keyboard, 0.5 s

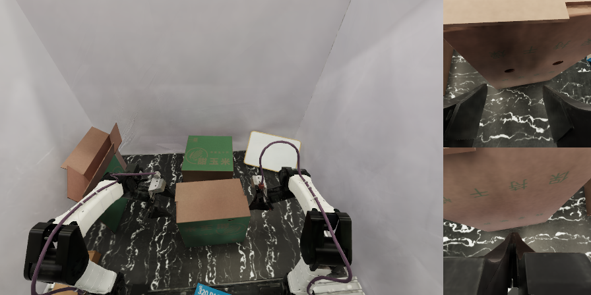R 132 709 363, -88 47 -4, -1 6 100, 0. L -197 692 359, 91 41 -2, 0 -5 -100, 76. Camera 867, 1 71 71, 100 -1 0

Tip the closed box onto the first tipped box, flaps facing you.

R> r1 L> f1
